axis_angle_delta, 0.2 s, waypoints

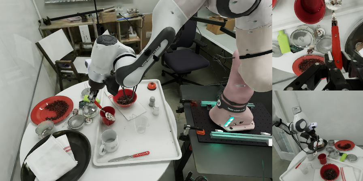R 699 54 242, 35 -5 -94, 10 100 -1, 17. Camera 444 570 778, 6 -74 -67, -100 -8 0

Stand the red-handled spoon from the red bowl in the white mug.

position: -0.9 3.0 2.0; rotation: 0.01 -0.95 -0.30 5.1; gripper: 0.0
